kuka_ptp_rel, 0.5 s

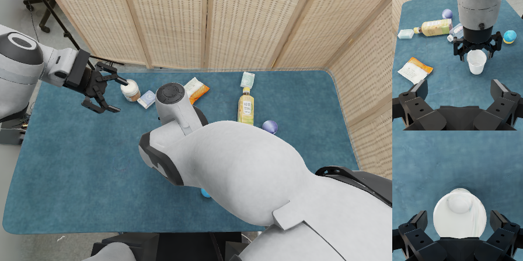R joints 42 23 -5 -125 4 147 81, 449 87 80, 0 1 -100, -100 3 0, 85. L joints -2 7 22 -123 -47 103 95, 507 264 263, 1 -73 -68, -99 8 -10, 85. Camera 188 1 843, 37 3 -93, 10 -100 1

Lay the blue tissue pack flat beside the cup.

R: PTP_REL {A1 -1.80, A2 -10.34, A3 -1.42, A4 -5.10, A5 -1.28, A6 -5.20, A7 -2.26}
L: PTP_REL {A1 -3.63, A2 2.50, A3 -2.26, A4 0.76, A5 6.48, A6 11.21, A7 0.68}
